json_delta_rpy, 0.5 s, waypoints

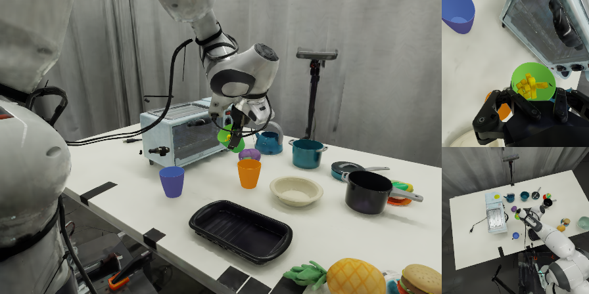R 615 291 144, 13 52 -84, 66 58 47, 72. Camera 33 -383 466, 58 73 -37, 78 -62 -1

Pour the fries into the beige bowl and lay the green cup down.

{"arm": {"position": {"x": 31.8, "y": -45.3, "z": 1.9}, "rotation": {"roll": -7.5, "pitch": -9.6, "yaw": 23.1}, "grip": 0.36}}
